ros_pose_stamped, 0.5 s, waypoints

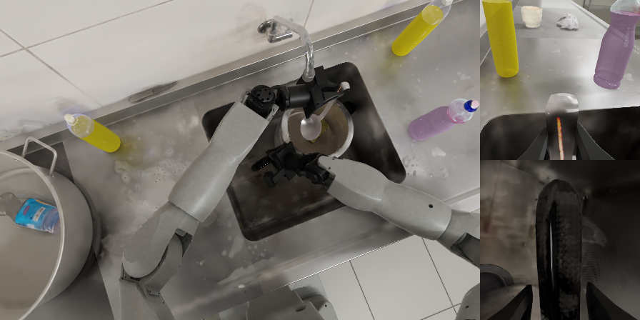R 525 -161 183, 45 41 -79, 81 18 55, 41. L 599 -343 422, -15 -98 -17, -99 14 8, 20. Camera 400 1 1197, 15 -6 -99, -34 -94 0
right_pose: {position: {x: 0.5245, y: -0.1612, z: 0.1829}, orientation: {x: 0.558, y: 0.766, z: 0.314, w: 0.065}}
right_gripper: {position: 0.0414}
left_pose: {position: {x: 0.5989, y: -0.3434, z: 0.4217}, orientation: {x: 0.521, y: -0.559, z: 0.402, w: 0.505}}
left_gripper: {position: 0.0198}

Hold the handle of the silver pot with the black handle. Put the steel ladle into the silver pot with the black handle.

right_gripper: {position: 0.0154}
left_pose: {position: {x: 0.6367, y: -0.3538, z: 0.3787}, orientation: {x: 0.657, y: -0.479, z: 0.376, w: 0.446}}
left_gripper: {position: 0.0051}
